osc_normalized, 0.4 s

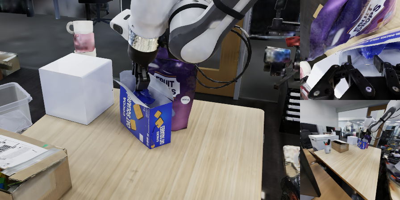R 567 -237 158, 25 -44 -86, -37 78 -50, 54. Camera 318 580 532, 22 -86 -46, -97 -25 0

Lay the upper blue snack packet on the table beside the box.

[-0.037, 0.030, -0.053, -0.016, 0.024, 0.115, -0.40]
